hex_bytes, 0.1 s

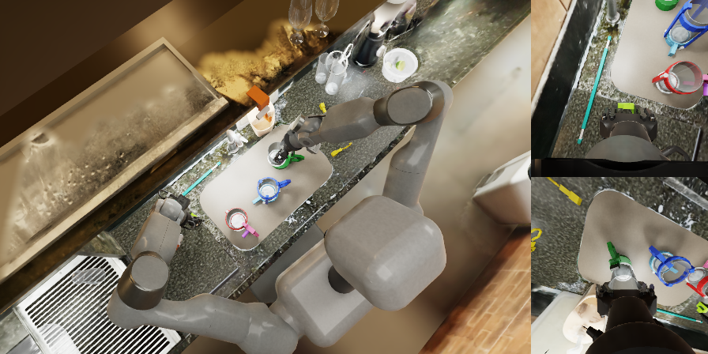R 51 1171 461, -31 94 14, -40 0 -92, 76. L -286 1225 197, 9 98 15, 86 0 -52, 48. Camera 1272, 0 96 29, 100 0 0

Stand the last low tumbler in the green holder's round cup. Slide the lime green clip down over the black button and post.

8237F48098078017FD99E800800800800800800F5D
